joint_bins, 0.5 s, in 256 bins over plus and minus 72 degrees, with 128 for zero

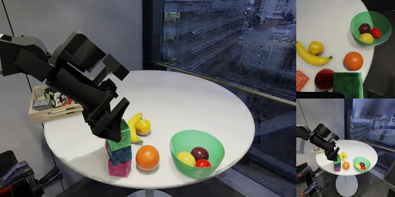R joints -19 93 82 -37 0 0, 392 -139 151, 63 -23 -74, -34 -94 0, 74. Camera 182 -478 455, 62 62 -48, 70 -71 0

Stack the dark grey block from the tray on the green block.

145 115 132 115 145 144 255
